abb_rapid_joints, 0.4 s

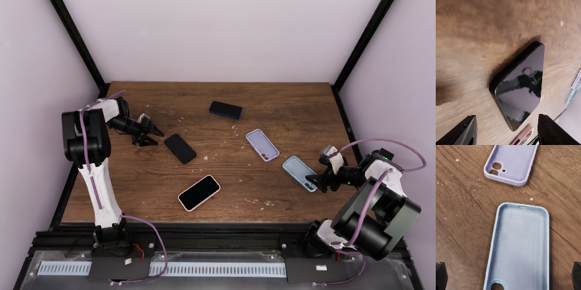R joints -41 76 41 -53 -49 -87, 236 -338 101, 52 55 -65, 73 -68 1, 84. L joints 9 128 91 -61 48 -11, 400 243 43, 2 -74 -67, 39 -61 69, 42. Camera -148 4 845, 54 0 -84, 1 -100 1
T_ROB_R: MoveAbsJ [-40.6,75.7,41.2,-53.0,-49.5,-86.8], vmax, fine, tool0;
T_ROB_R: g_MoveTo 83.5;
T_ROB_L: MoveAbsJ [8.8,128.1,90.7,-61.3,48.2,-10.6], vmax, fine, tool0;
T_ROB_L: g_MoveTo 42.0;

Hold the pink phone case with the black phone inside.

T_ROB_R: MoveAbsJ [-20.2,66.9,46.1,-53.6,-43.9,-63.8], vmax, fine, tool0;
T_ROB_R: g_MoveTo 68.2;
T_ROB_L: MoveAbsJ [8.8,123.6,90.3,-65.6,44.4,-4.1], vmax, fine, tool0;
T_ROB_L: g_MoveTo 46.7;
